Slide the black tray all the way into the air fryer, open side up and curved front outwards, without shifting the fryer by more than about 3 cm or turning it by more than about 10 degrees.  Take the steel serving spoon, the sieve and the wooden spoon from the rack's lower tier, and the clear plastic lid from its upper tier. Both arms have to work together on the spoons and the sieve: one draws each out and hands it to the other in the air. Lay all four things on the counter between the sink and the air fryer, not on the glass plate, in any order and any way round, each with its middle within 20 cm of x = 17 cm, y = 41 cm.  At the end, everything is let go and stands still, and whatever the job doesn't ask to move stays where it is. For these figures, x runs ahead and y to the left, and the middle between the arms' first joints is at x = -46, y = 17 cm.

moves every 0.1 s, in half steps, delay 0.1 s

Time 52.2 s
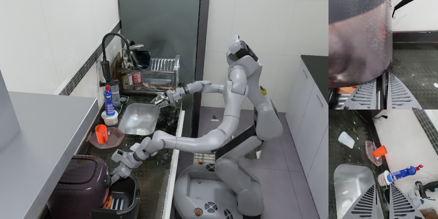C535 R474791694407533485464415537033e634758682 L418804524431572497505509599029e558720515

R511500640484546498495 L545474506
R511498636484546498500 L561460506
R509502624486546498500 L574456508
R504502613488546498500 L580460509
R500504599492546497500 L587472500502504500500
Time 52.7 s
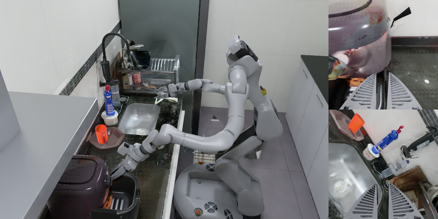C535 R476792727408536517481421559028e630757672 L429789524430571496504509600029e572718510

R496504587492546499500 L592484491503504506500
R495508579492548499500 L608512479506504513495
R496514573492548499500e436506479 L617530472509504519495
R493516568494548499500e430508494 L626544462511502519492
R496516571497548496500 L625538458511502521500
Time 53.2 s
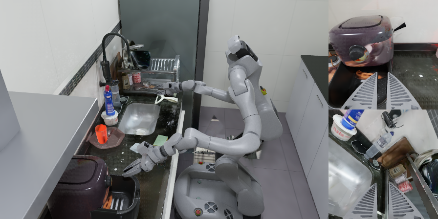C535 R475795746423539551505425566028e614758662 L449782516418557501505505600022e601719509

R491514564496548499500 L612536452509500523493
R487516554494546499500e389492489 L602538449509498523500e614520553
R487516552495546497500e383488502 L579548445508496525492e576538556
R488514558497546496500 L561556445506494527495
R486514557496544499500 L536556451505494523500
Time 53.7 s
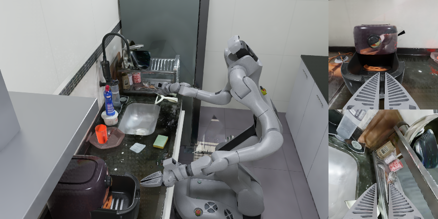C535 R474800763451542577529425560028e589755661 L470790504407536504505501600007e625725518

R485514551496540499500 L514552456503494520500
R481514549496532499500e391462529 L492540473502496512500
R477512550496526501500e405468543 L478532485501498506500
R488508570502520498500 L477520495
R483510565500512500500 L484514498
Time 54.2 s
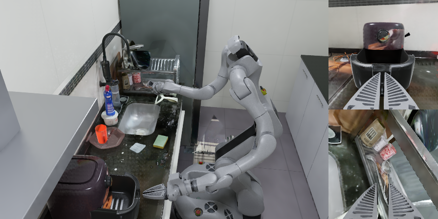C535 R472805777475545586543426552028e564747665 L469799498404526501502500600007e622735524

R481510563 L492508501
R482508563e476500558 L498506502
R490508548e487504548 L503506504
R498498541 L503506504
R499500518 L503506504
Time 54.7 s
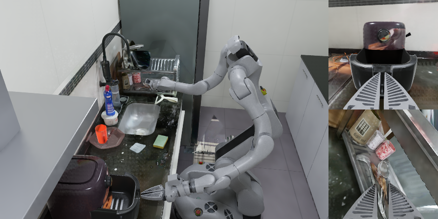C535 R468808789476545586545427551028e556745674 L467799498403526502502500600007e620736524

R501500508 L502506502
R503502504 L502504502
R503502504
R503500504
hold
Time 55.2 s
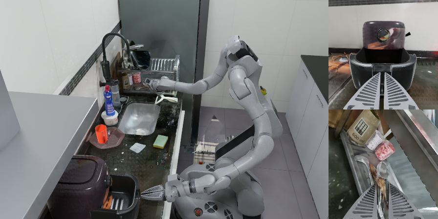C535 R468808790476545586545427551028e556745675 L467800498403526502502500600007e619736524

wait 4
L496502499
L490504497
L481506497
L477506497500502502500
L478504499
L477500497
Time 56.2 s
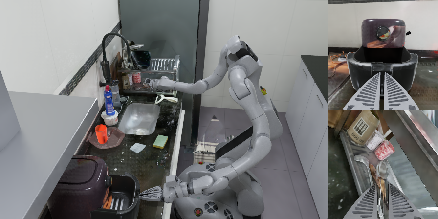C535 R468808790476545586545427551028e555745675 L464802498404526503503500600007e616737523

L478498499
L480500499
L484500498
L488500498
L492500499500500500540
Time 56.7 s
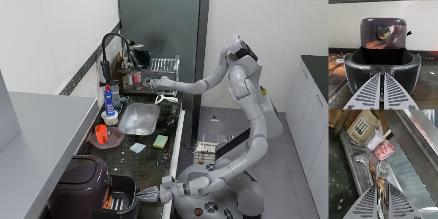C535 R468808790476545586545427551028e555745675 L460802498403526503503500600007e613739523

L496500499500500500540
L498500498500500500527
L498500498500500500523
L498500498500500500523
L498500498500500500523
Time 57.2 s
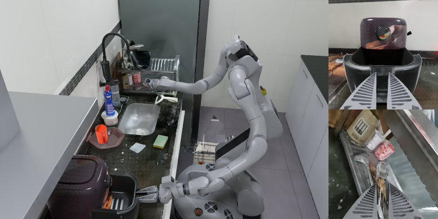C535 R468808790476545586545427551028e555745675 L460802498403526503503500600028e612738523

L498500498500500500523
L498500498500500500523
L498500498500500500523
L498500498500500500523
L498500498500498500523
L498500498500498500523
L500496498501500496523
L502492498501500494523
L500486498501500490523
L498480498500498486523
L494474499500500486523
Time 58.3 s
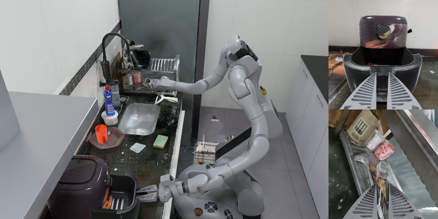C535 R468808790476545586545427551028e555745675 L460801498406533503503500600028e613735520

L490472499500500488523
L482474499499500490523
L476474499499500492523
L470474500501500494523
L466474501501500496523
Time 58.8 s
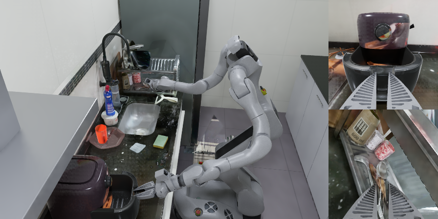C535 R468808790476545586545427551028e555745675 L457798498410544503503500600028e612729516

L462474499500500500523
L460476500500500502523
L461484497500500502523
L459486498501500504523
L459486498501500504523
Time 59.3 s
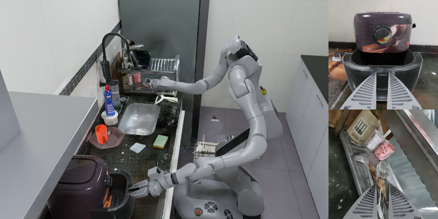C535 R468808790476545586545427551028e555745675 L450796498411545504504500600028e605729514

L459484496501500504523
L459484496501500504523
L459486498501500504523
L459486498501502504523
L461486497499502504523
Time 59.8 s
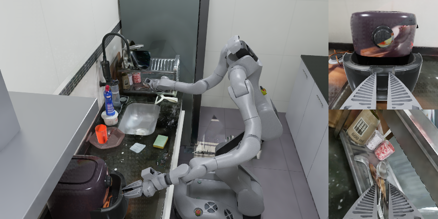C535 R468808790476545586545427551028e555745675 L442797498411545504505499600029e598730513

L459484496499500506523
L459484498501500506523
L459482498501500504522
L457480498499500504522
L457482498499500504522
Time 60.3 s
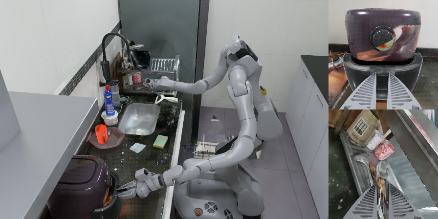C535 R468808790476545586545427551028e555745675 L434797498411545505505500600029e590731514

L459482498501500506522
L459480498501500506522
L457482498499500504522
L460482500499500506522
L464482499501500506522
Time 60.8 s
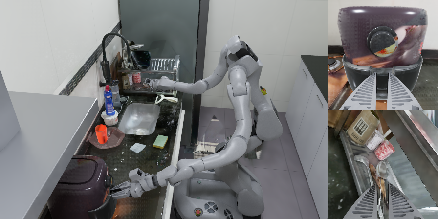C535 R468808790476545586545427551028e555745675 L426798499410544505505500600029e583732515

L467484498501498506522
L467484498501498506522
L473484498501500506522
L479484497499500506522
L486484498499500506522
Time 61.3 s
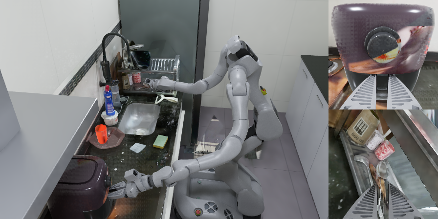C535 R468808790476545586545427551028e555745675 L422798499410542505505500600029e578732516

L490484497501500504522
L492486497501500504522
L492486499501500504522
L494486499501500504522
L494486499500500502522
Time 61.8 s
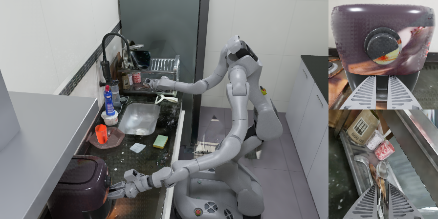C535 R468808790476545586545427551028e555745675 L421798499409541505505500600029e577733516

L494490499500498502522
L496490499500498502522
L498494500500500502522
L500498500500500500522
L500500500500500500522
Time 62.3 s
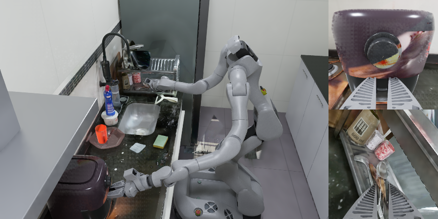C535 R468808790476545586545427551028e555745675 L420796499409540505505500600029e577733516

L500502500500500500522
L500502500500500500522
L498502500500500500522
L496502501500500500522
L494500501500500500522
L494500501500500500522
L494500501500500500522
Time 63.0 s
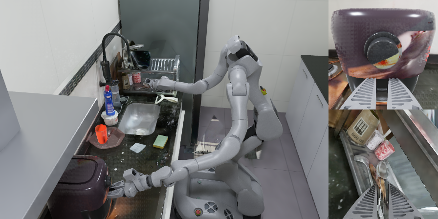C535 R468808790476545586545427551028e555745675 L420797499409541505505500600030e577733516

L494498499500500500522
L500500500500500500522
L500500500500500500522
L500500500500500500522
L500500500500500500522
L500500500500500500484
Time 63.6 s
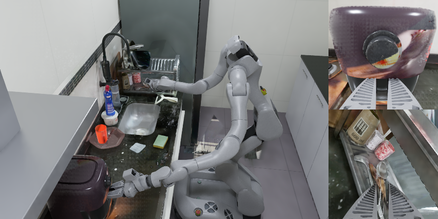C535 R468808790476545586545427551028e555745675 L419797499409541505505499600030e576733516

L500500500500500500484
L500500500500500500487
L502506502
L502504502
L500500500
hold
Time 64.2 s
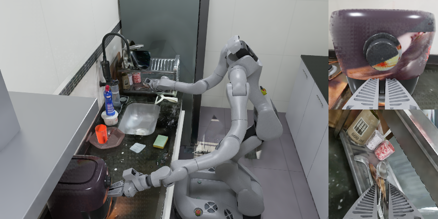C535 R468808790476545586545427551028e555745676 L419796499409540505505499600014e576733516

hold
hold
R501506506498500500500 L506496499
R500510512496498503500 L510494499
R497518523493496507495 L524494499
R496524531491496509500 L536494497
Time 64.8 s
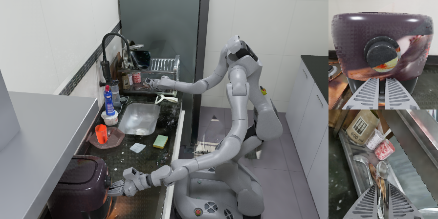C535 R467809792474547585546429553026e556745678 L421794499408540505505499600014e579732516

R498522531495498507500 L542494500
R496518527497498505500e504508528 L545496502
R491518521e500502528 L547496506
R491510525 L548498510500502498500
R490506517 L549498519500506498500
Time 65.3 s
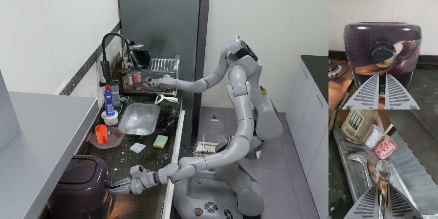C535 R467814799472549583548433556023e556747683 L430789499408540505506500600014e589730513

R492504513 L550500527499508496500
R495504509 L552502541499510496510
R496502503 L554502551501512494510
R498500500500500500477 L556504557501512494512
R498500500500500500477 L556502557499514494507
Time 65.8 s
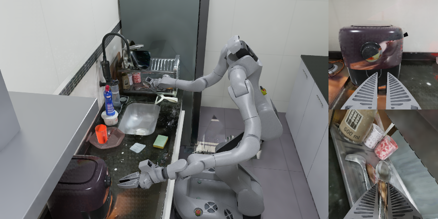C535 R466815801472549583548433556008e555746685 L441786509410542513514500599025e600727512

R500500500500500500493 L557504559499514494510
R500502500500500500493 L556502557499514494507
R500494498500500500493 L553502559499514494510
R499488496 L550502558499514494507
R498476486 L547500560501514496510
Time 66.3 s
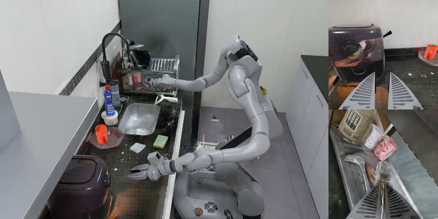C535 R466813801472548583549433556008e555746684 L453784523414545523526501597038e610723511

R497468476 L543500561499514496507
R497472448 L539500563499516494510
R498480426 L535498564499516494507
R498486399500492498493 L529498565497516496509e508490499
R501488389500486498493 L527498567497518496506
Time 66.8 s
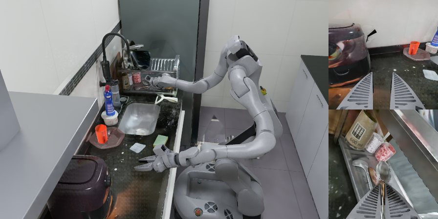C535 R464805788470548583547432556008e561749677 L461783539419547534539501592052e614719510

R508496382500480500493 L523498565497518494508
R512494379502474500493e601546468 L519498564497518494506
R518494384506466501493e628552488 L516498569497518496509
R524494400510462503493 L514498571497518496507
R527490405515456504493 L510498575495520497508
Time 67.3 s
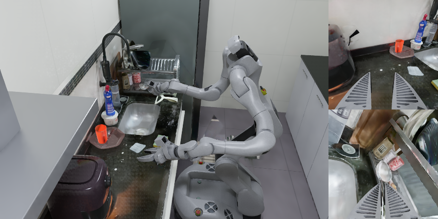C535 R465800758448543574534431564008e585757671 L465781555426551544552501585063e611716508

R523486404517450504493 L508496576495520497506
R525484406519448503493 L506494576497520496508
R523484404519446505493 L505494576497522496506
R518486401517446504493 L502492574497522496509
R515492393514446500493 L502492574497520496507
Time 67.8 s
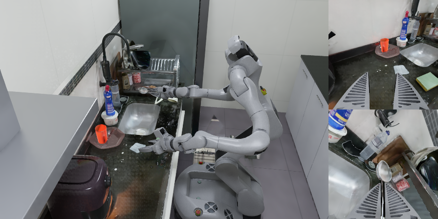C535 R468794735418529549510422562007e619761683 L467781574437554555567501575074e602713506

R511492389512444496493 L504492574495520497508
R509494388509444495493 L504490574496520499506
R506494394509446493493 L502490572498520498508e447496499
R503496391509446491493 L502490572497520496506
R499496389506444487493 L498486571496520499509
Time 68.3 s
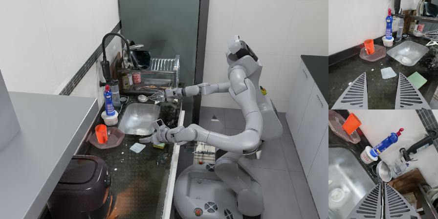C535 R469792707405531509478418553007e634756703 L469780593449558564578500562085e589710505

R497496389506444485493 L497486569496520499507
R495494390506446485493 L497486569498518498508
R491490390506446485493 L495484567496518499506
R487488393506446487493 L492482562496518501508
R486490397506446487493 L486478558496516503506e442510516
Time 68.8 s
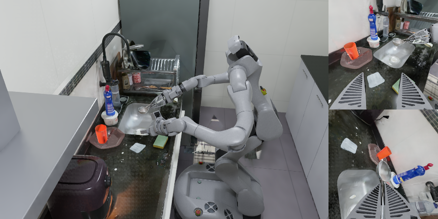C535 R469792679417544466446422532007e624752720 L471780611463561570588499548097e574708506

R487492395506446485494 L488480542498512502505e460522516
R486488397506446485494 L486478530500508502500
R483484403506450487494 L492490515
R477480410505452489494 L492496501
R479480434503464494494 L495502497
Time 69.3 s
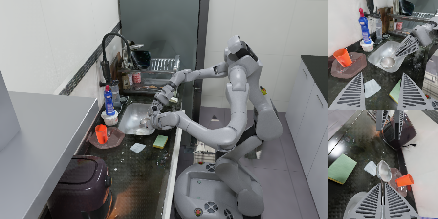C535 R470793652449557436426432499007e600750728 L470777618467562572591499542101e567710508

R480480458502478498494 L497504496
R491490477500490500494 L499504496
R497496490 L500504498e504510501
R503502495 Le504510501
R503502495
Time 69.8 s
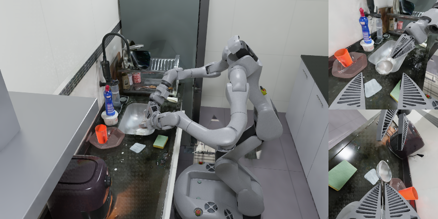C535 R467790648455558432427433492007e588750727 L469777618467562572591499542101e567710508

R503502494
R503502494
R503502495
hold
hold
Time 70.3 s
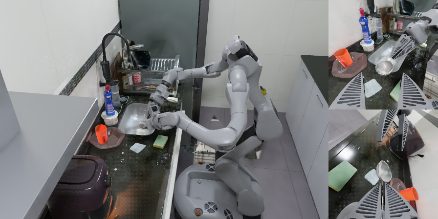C535 R468790647455558432426433492007e588750726 L469777618467562572591499542101e566711509

hold
R500502500499498504494 L499506506
R498502500497496510494 L496510515
R499510504495492519494 L488518530
R497510505491490525494 L477524540
R499512506493492521494 L472526548
R499508506496494515494 L469524551
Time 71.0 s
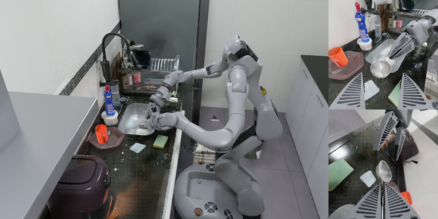C535 R466791647451546426439421491007e590750727 L468785626469563571591499541101e562717512

R501506504497498506494 L470520547
R502504502 L471518540
L476516532
L478516527
L482512519
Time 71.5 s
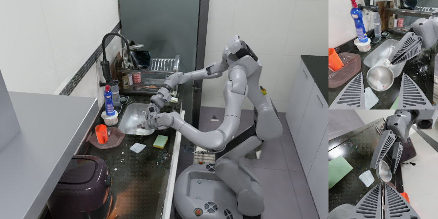C535 R467792647451544425441420492007e591750727 L464791636468562572591499541101e555724519

L486506514
L489500508500498502460
L492498501500498502460
L496498501500500502478
L500498502500500500484
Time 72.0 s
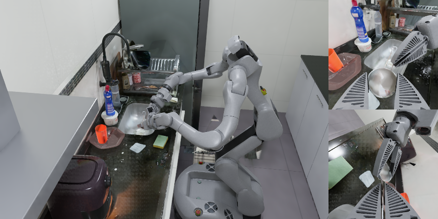C535 R467792647451544425441420492007e591751726 L462792637467562571591500542077e554726520

L500498502500500500484
L500498502500500500484
hold
hold
R498500500500500500524
R498500500500500500524
R498500500500500500519
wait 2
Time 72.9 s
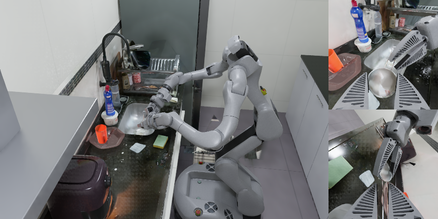C535 R466792648451544425441420492029e591750727 L462792637467562571591500542077e554726520

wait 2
R507496505
R512492512
R522482529 L496498486500498500490
R532478542 L492498475500494500490
R534484556500508500500 L482498446500488500490
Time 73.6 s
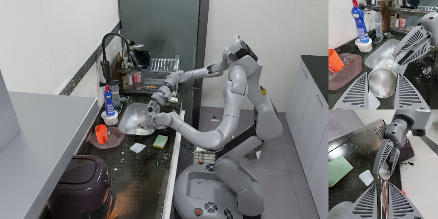C535 R469788653450543425442419493029e596748730 L461791635465562570590500544077e555725519

R531492566500516498500 L478500426500484500490
R526506585495532497500 L460512413500478500490
R520514600494544499500 L449522408500476498490e527508492
R526528603493548495500 L432530404500474498490
R526532601493550495500 L422536406500474498490
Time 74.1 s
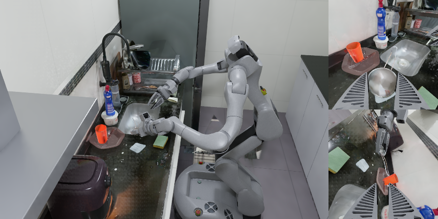C535 R471784675429539441444418513029e615745734 L449792614453561563580500560077e560724517

R524528602491550495500 L412534403498474500490
R524526602492550497500 L404526402498472502490
R521522606492552497500 L404524404500472502490
R519518606492552497500 L406524404500474500490
R515514607492552499500 L408526406498474500490
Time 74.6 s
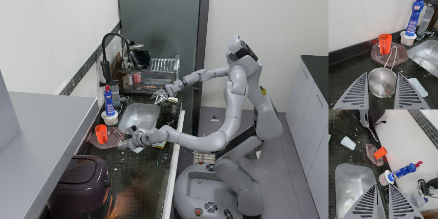C535 R474788702411537475455420540029e635745725 L427801590440562550564499577077e557727520

R511510610492552499500 L409524410498476502490
R507512606492550499500 L423532424500480502490
R504514600492550497500 L434536432500484502490e466512531
R495514596492548497500 L450544448500492502490
R487512595494548497500 L462550459
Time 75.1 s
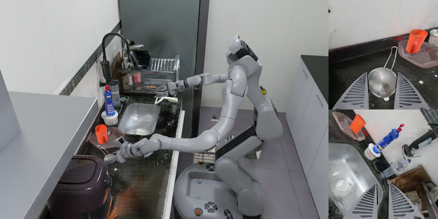C535 R475792729409539513476424560029e636752712 L410811571433562540551500586077e548729527

R482514591493548495500 L466556462
R478514592493546493500 L469554464
R472516589495546491500 L479542479
R469518585495544491500 L484528490
R465518582493544491500 L494518499
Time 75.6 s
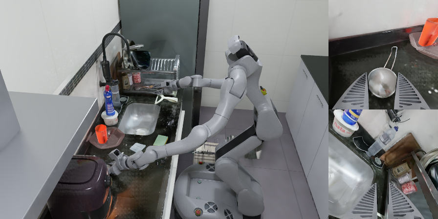C535 R470798751424547545497428569029e614760702 L405824564432562540550499586077e539728534

R465520580492544489500 L496510503
R462518576492542489500 L500504502500500500522
R460516576495540491500e350480450 L502502502500500500522
R463516570497532492500e372472453 L502502500498500500517
R466524557493524495500 L504504497
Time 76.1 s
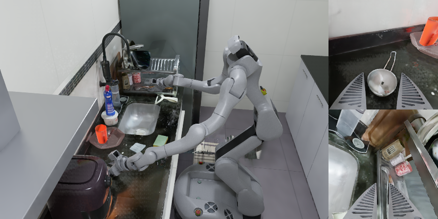C535 R462804771449556565514430570029e583759694 L404824565432562540550500586096e538728535

R468520559495514497500 L511496490
R467520555498508498500 L520488485
R473520556e454478500 L541470476
R475520552e462480501 L558460470
R480516531 L575454475
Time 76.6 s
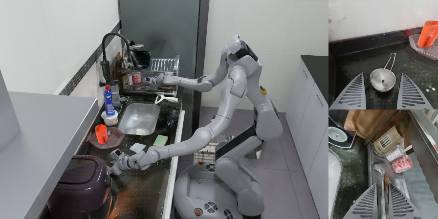C535 R456810786455557568518431570029e567754692 L409817561431561540550500587096e547728527

R487508520 L583452488
R496502513 L590446512497502496487
R499500508 L595444527497502496487
R501500504 L594446537497504496484e584492466
R503500504 L594448539497504496491e579496473
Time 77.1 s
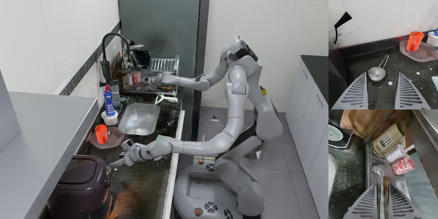C535 R454811788455558568518431570029e564752693 L427798562431560539550501587078e567725515

R503500504 L573470534499502496492
R503500504 L554488527
L526498511
Re499500490 L511502507
Re499500490 L505502503
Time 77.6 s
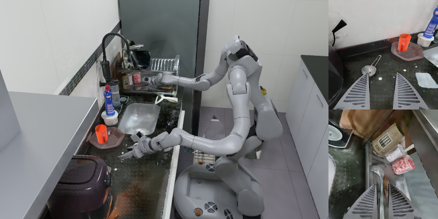C535 R455811790455557569518431570029e564752693 L437792567432562539550500587070e577725511

R497504492 L505502503
R499502496 L505502503
L505500503
hold
hold
